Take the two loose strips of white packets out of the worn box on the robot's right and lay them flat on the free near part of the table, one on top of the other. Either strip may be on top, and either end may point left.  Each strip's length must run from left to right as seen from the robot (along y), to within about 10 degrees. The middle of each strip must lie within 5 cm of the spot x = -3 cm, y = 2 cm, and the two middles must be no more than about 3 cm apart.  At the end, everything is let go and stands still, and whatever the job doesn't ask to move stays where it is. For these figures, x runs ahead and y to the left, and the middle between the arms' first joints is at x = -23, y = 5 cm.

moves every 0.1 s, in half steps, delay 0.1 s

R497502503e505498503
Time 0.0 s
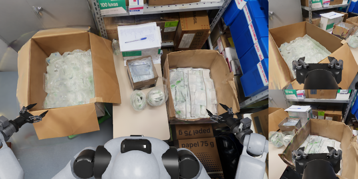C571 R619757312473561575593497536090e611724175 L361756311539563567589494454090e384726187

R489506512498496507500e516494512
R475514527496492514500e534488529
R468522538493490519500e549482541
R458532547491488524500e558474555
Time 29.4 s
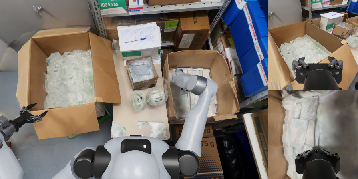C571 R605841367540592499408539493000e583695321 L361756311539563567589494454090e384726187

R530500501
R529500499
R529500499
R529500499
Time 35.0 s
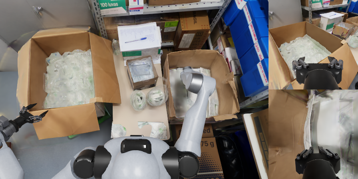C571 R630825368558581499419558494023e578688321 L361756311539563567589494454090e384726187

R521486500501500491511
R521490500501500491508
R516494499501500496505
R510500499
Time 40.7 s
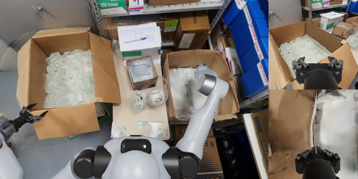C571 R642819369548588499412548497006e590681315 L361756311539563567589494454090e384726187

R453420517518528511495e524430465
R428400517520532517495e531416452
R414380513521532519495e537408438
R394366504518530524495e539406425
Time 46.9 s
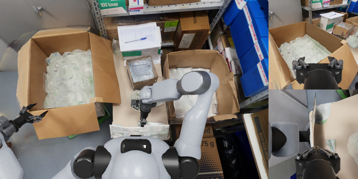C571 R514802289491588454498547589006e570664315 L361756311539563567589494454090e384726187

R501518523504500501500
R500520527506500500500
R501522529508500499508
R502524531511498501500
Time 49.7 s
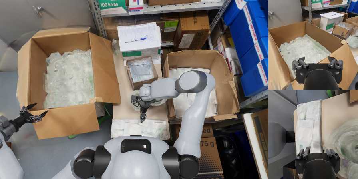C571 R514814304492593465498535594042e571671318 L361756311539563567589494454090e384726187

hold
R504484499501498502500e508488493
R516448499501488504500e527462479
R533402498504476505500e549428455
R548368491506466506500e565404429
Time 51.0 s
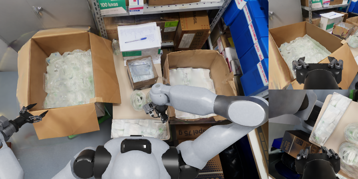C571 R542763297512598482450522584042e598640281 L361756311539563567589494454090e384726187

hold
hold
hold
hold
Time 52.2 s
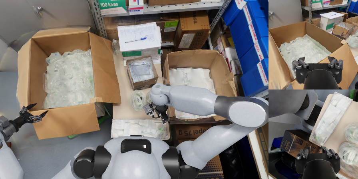C571 R542763297512598482449522583042e598640281 L361756311539563567589494454090e384726187

done
